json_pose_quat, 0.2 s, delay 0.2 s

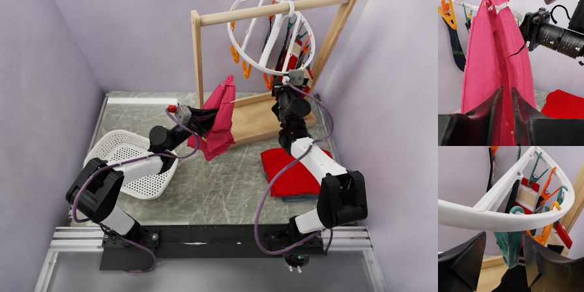R 471 -246 370, 96 -2 28, -7 -98 18, 45. L 335 -3 339, 46 -78 43, -86 -52 -1, 13. Camera -176 5 957, 52 -2 -85, 0 -100 2
{"right": {"position": [0.471, -0.246, 0.370], "rotation": [0.083, 0.596, 0.051, 0.797], "gripper": 0.045}, "left": {"position": [0.335, -0.003, 0.339], "rotation": [0.414, 0.465, -0.265, 0.736], "gripper": 0.013}}

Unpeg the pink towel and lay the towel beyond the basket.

{"right": {"position": [0.471, -0.247, 0.374], "rotation": [0.087, 0.591, 0.048, 0.801], "gripper": 0.046}, "left": {"position": [0.335, 0.007, 0.336], "rotation": [0.382, 0.497, -0.250, 0.738], "gripper": 0.000}}
